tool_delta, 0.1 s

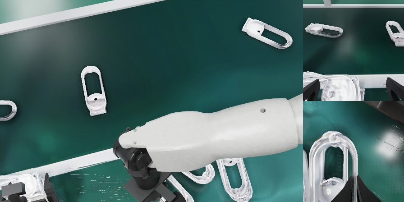R 15 901 167, 27 93 -27, -72 0 -70, 6. L -306 888 198, -21 40 89, 97 -1 24, 89. Camera 1008, 0 90 43, 100 0 0

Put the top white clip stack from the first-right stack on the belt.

R506498481498501504494 L526503487500499502499
